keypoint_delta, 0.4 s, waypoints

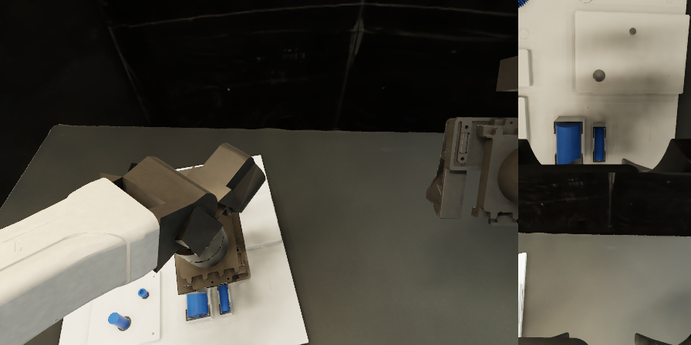R 238 322 196, 4 68 73, 100 0 -5, 73. L -74 466 137, -2 97 22, 98 -2 20, 46. Camera 539, -3 80 60, 100 3 0

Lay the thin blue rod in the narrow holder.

R500500500499501500499501500 L470458484514502491486501486
